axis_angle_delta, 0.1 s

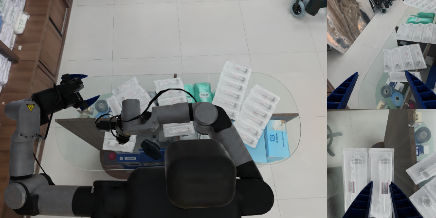R 284 238 49, 4 33 -94, 100 -10 0, 28. L 441 333 235, 54 -62 -57, -83 -51 -24, 92. Camera 21 58 1134, 33 -2 -94, -4 -100 1

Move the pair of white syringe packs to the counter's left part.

right position: 0.0 0.7 -1.4; rotation: -0.03 -0.26 0.97 0.6; gripper: 1.7
left position: 0.0 0.0 0.0; rotation: -0.40 0.15 0.90 0.1; gripper: 9.2
